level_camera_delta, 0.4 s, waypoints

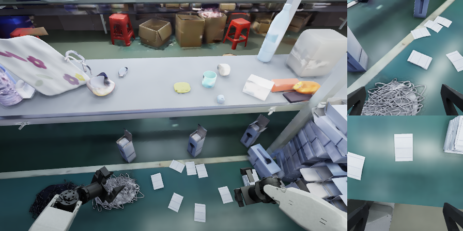R 333 795 227, -4 98 18, 98 1 19, 89. L -244 787 289, 57 57 59, 71 0 -70, 89. Base. Camera 1024, 1 75 66, 100 -2 0

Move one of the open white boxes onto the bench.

R500500500500500500501 L500500500 B520500497
